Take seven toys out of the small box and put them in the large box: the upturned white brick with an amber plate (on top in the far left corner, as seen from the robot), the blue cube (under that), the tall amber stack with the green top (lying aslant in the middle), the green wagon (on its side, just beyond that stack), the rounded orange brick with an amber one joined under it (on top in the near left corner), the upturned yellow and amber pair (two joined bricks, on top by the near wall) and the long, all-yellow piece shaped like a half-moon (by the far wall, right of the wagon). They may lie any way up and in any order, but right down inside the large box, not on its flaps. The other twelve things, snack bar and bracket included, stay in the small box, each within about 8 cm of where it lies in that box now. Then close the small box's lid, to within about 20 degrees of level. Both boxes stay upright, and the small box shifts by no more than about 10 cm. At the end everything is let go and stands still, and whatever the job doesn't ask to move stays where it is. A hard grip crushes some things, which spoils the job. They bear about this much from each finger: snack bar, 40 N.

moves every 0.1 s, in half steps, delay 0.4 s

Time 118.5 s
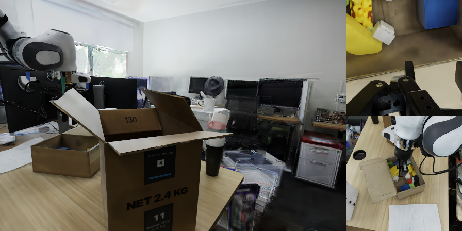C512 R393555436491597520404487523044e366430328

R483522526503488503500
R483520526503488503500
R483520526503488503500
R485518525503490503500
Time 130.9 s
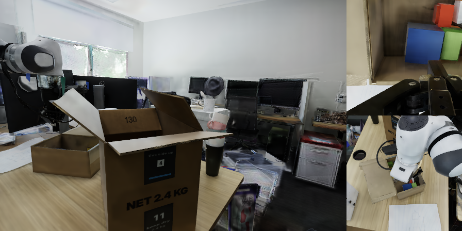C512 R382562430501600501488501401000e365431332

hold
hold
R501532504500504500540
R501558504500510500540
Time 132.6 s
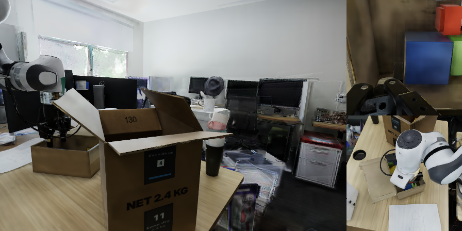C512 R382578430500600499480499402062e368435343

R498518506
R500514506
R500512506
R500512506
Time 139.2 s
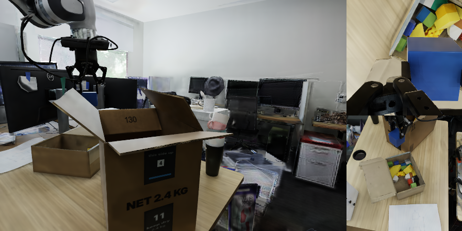C512 R421522424505600500405505469050e365428319

R503464472497516503490
R504464470497516503490
R501464471497516505490
R502464469497516505490
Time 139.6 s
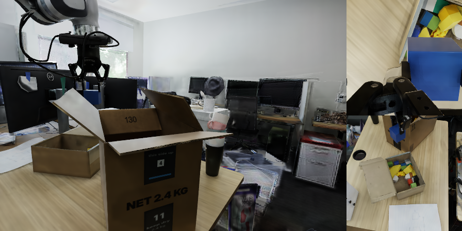C512 R425519421505600500402505482050e365428318

R499466473497512503490
R494468478497508503490
R489470480497504503490
R486472482
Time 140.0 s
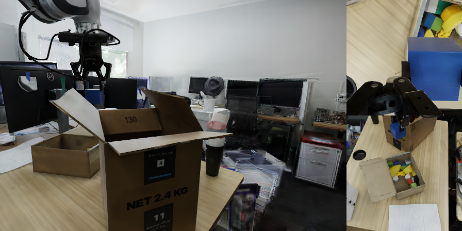C512 R427518419505600499401505490050e365428318

R486472482
R486472482
R488474484
R490482489
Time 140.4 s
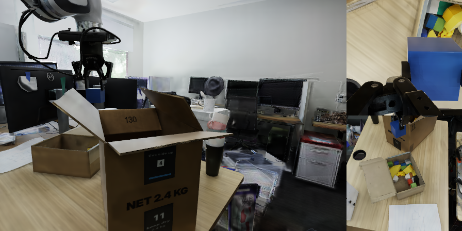C512 R429518419505600500400505495050e365428317

R491492494
R494502500
R497506503
R499508504
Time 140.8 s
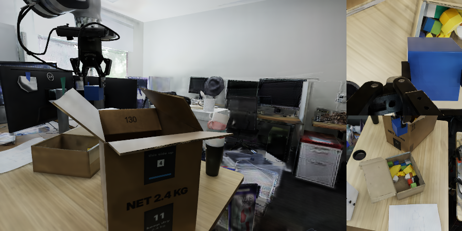C512 R428514417504600498400504495050e364428316

R499508502
R501506502
R501506502
R501506502
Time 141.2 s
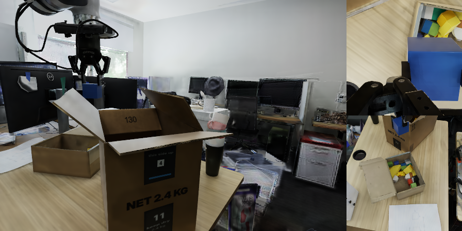C512 R427513416504600498400504495050e363428315

R501504502
hold
hold
hold
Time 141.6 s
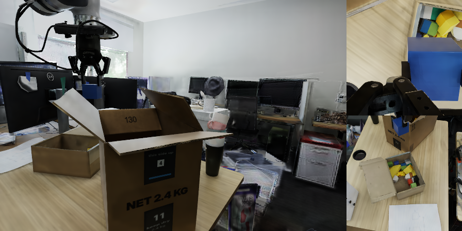C512 R427514416503600498400503496050e363428315

hold
hold
hold
hold
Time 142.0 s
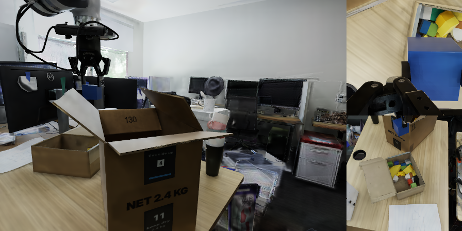C512 R427514416503600498400503495050e364428316

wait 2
R517492490502516501490
R533484478502532501490
R546480467502548501490
R551476458502556501490
R548476453502560501490
R543476449502560501490
R539478446499560502490
R538480444499560502490
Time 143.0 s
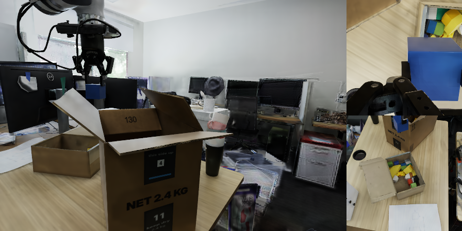C512 R432513414503600499400503508050e364428315

R536482441499560502490
R535484439499560504490
R534488437499560504490
R532490434499560504490
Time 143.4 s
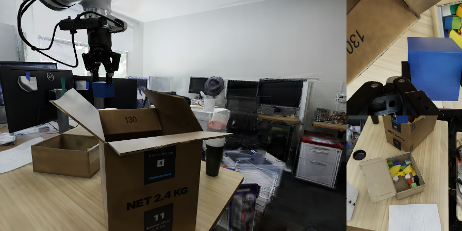C512 R441511408503600500407503535050e364428314

R533494432499562504490
R529496429499562504490
R528498427499562504490
R526502426499560504490
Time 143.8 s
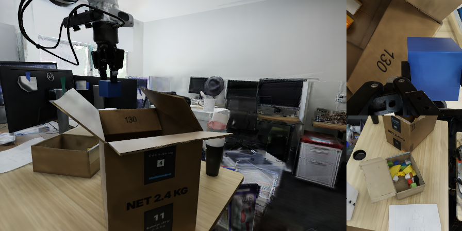C512 R449509400504600501420502560050e364428313

R525504424499560504490
R525506424499560504490
R525508424499560504490
R525508424501560504490
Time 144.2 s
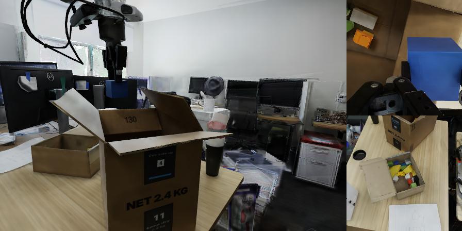C512 R456508392504600501441501580050e364428312

R525510424501560502490
R526510424501560502490
R524510432502558501490
R522510440502552501490
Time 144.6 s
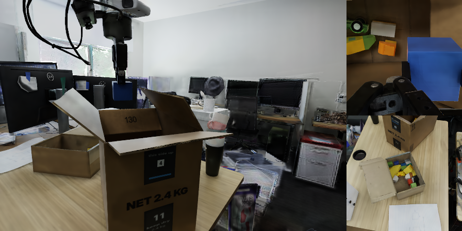C512 R463509382503600501465500594050e364427311

R517510451500544500490
R507508467500530500490
R505508474500526500490
R504510478500524500490
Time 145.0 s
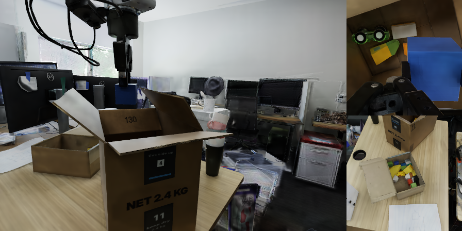C512 R469510372502600501492499600050e365427310

R504510478501522498490
R506512477501522498490
R506512477500520500490
R504510478500520500490
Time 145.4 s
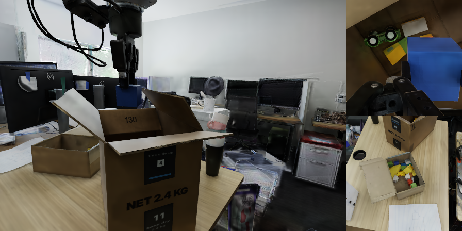C512 R472510366502600501507498600050e365427310

R506510479500518500490
R502510484500516500490
R499510489498512499490
R498510493498508499490
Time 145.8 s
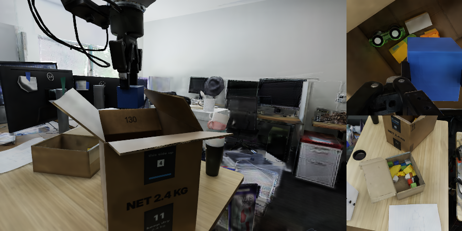C512 R474510364503600502515498599050e365427309

R495510497498506499490
R495510497498506499490
R495510497498506499490
R497508497
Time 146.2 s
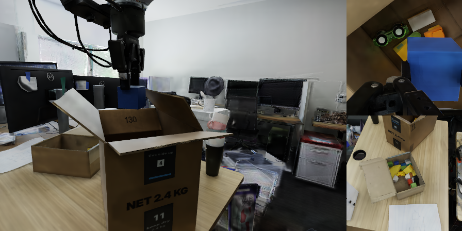C512 R475510362503600502520498598050e365427309

R497504497
hold
hold
hold
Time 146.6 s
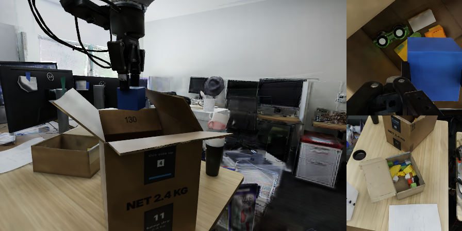C512 R474511362503600502522498597050e365427309

hold
hold
hold
hold
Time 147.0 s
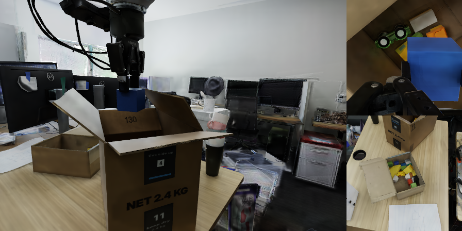C512 R474512362503600501523498597050e365427309

hold
hold
hold
hold
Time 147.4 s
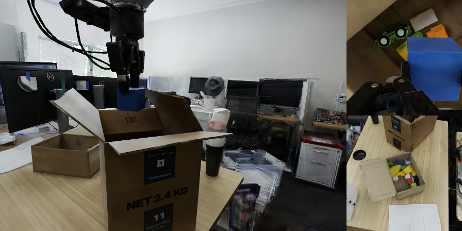C512 R474512362503600501523498597050e365427309

hold
R498528506503506503490
R497558512507514506490
R495582519510520509490
R495598526513524512490
R498602532515528512490
R501602533515530512490
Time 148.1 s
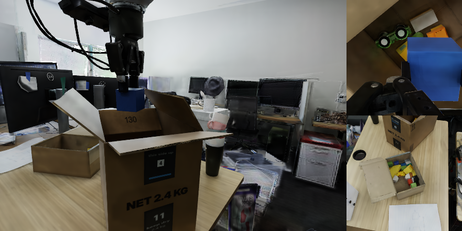C512 R474513361503600501524498597050e365427309

R505600536517532513490
R506598539517534513490
R510596542517536515490
R511594544519538515490
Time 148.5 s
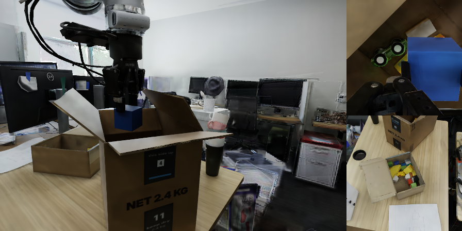C512 R472526364499600506535494594050e367428311

R514594549519540515490
R516594550518544517490
R514592549518546519490
R511592551519548522490
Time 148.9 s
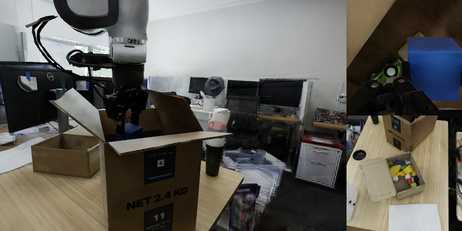C512 R472539368495599515550489586050e373429315

R511588551519550524490
R512584549517550523490
R513578551516550525490
R519570555516550525490
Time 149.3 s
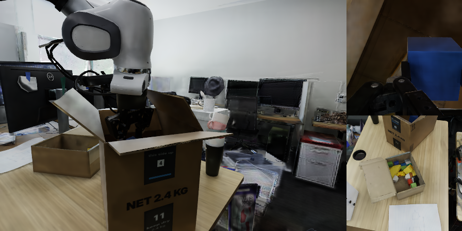C512 R472552375492596525567487573050e381431320

R521566560519544524490
R526562559518538519490
R527558555517530515490
R525542540511520511490
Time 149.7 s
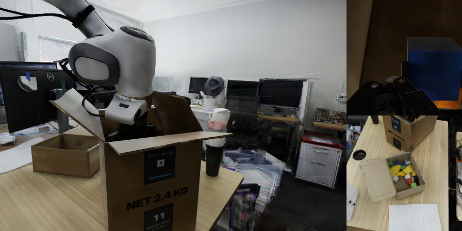C512 R471564380488593536584490553050e388434326

R517536529508512508490
R513532520506506508490
R509528519506504508490
R508528517506502508490
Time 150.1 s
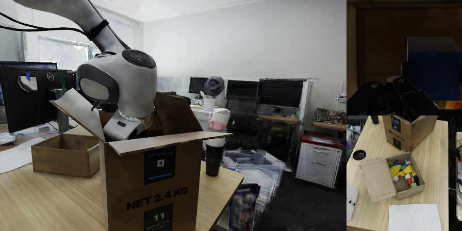C512 R472572386487589544593495537050e394437330

R506526518506502508490
R506524518508502508490
R504524518508502508490
R504522518508500508490
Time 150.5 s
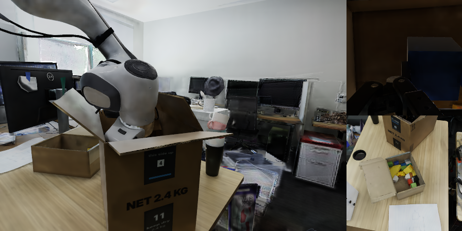C512 R471576387486588545594497535050e396439333

R506516518508500508490
R507510519509498506490
R507506519509500506490
R507504519509500505490
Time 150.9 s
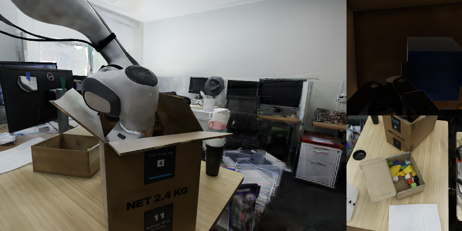C512 R470579387484588545594500534050e398441334

R507502519509500505490
R507502519509500505490
R507504514507498504490
R506504508505498503490
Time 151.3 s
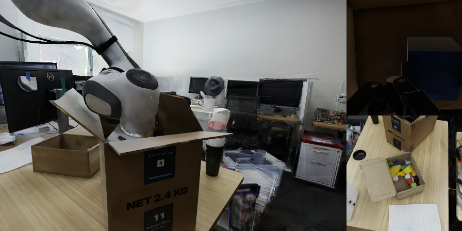C512 R470580387484588545594500533050e399441334

R503504505
hold
hold
hold
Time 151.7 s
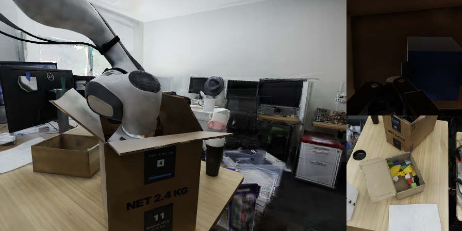C512 R471580389482586547594501533050e400442334

R498496499
R499496498
R499496498
R499496498
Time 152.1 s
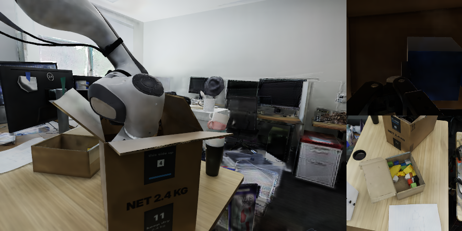C512 R471581390481586548594501534050e402443335

R499496498
R499496498
R499496498
R499496498498500499514
R499496498498500499511
R499498498498500499511
R497498497498500499505
R497502497
R495504495
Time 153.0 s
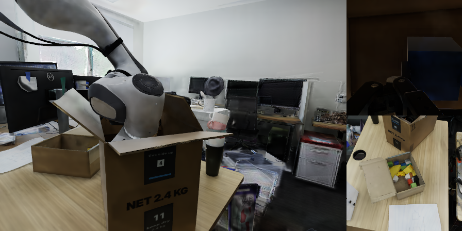C512 R471581390481586548594501534053e402443335

R495504495
R495504495
R497504497
hold
